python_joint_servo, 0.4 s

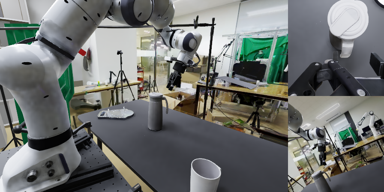R joints -20 41 26 -76 -1 95 39, 638 52 270, -34 25 -91, 59 81 1, 55. Camera -21 -492 456, 62 74 -27, 77 -64 0
arm.servo_j([-0.347, 0.723, 0.460, -1.335, -0.014, 1.666, 0.678])
arm.gripper.move(0.055)

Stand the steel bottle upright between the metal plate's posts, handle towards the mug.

arm.servo_j([-0.348, 0.748, 0.447, -1.323, -0.020, 1.663, 0.647])
